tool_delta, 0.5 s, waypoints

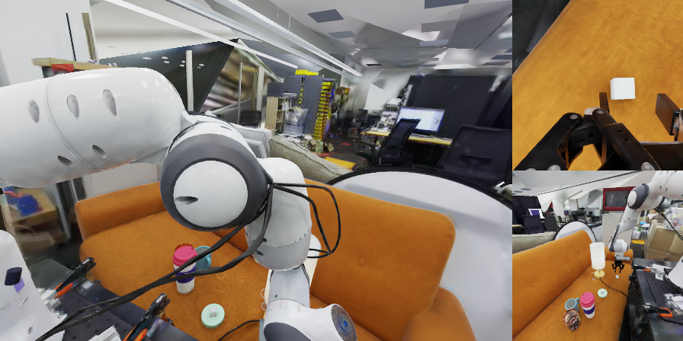R 79 729 344, -39 91 15, 4 -15 99, 50. Camera 799, 2 34 94, 100 -7 0

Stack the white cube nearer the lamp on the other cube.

R500498541498504498501
